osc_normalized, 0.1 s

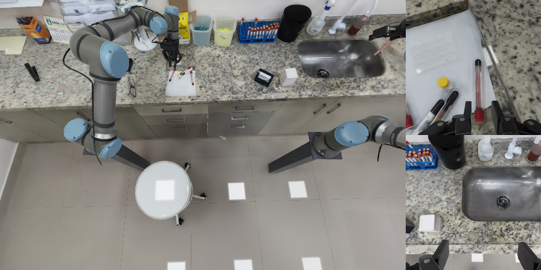R 363 -715 399, 47 2 -88, 2 -100 -1, 87. L 508 251 39, -41 12 -90, 27 96 0, 28. Camera -309 27 1039, 32 2 -95, 2 -100 -1

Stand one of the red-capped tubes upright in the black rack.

[0.000, 0.000, 0.000, 0.000, 0.000, 0.000, -1.00, 0.005, -0.001, 0.011, 0.000, 0.000, 0.000, 0.37]
